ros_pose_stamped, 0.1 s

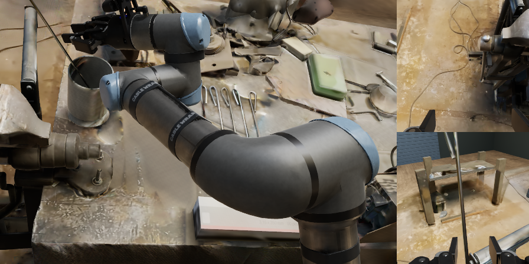R 823 -4 259, 43 80 -41, 88 -47 0, 40. L 368 376 381, 48 2 -87, 2 -100 -2, 88. Camera -4 5 881, 62 -30 -73, -19 -96 23
right_pose: {position: {x: 0.8235, y: -0.0040, z: 0.2592}, orientation: {x: -0.722, y: -0.429, z: -0.466, w: 0.280}}
right_gripper: {position: 0.0404}
left_pose: {position: {x: 0.3683, y: 0.3764, z: 0.3815}, orientation: {x: -0.968, y: -0.006, z: -0.250, w: 0.010}}
left_gripper: {position: 0.0875}

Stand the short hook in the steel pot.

right_pose: {position: {x: 0.8170, y: -0.0171, z: 0.2774}, orientation: {x: -0.721, y: -0.430, z: -0.466, w: 0.280}}
right_gripper: {position: 0.0400}
left_gripper: {position: 0.0876}
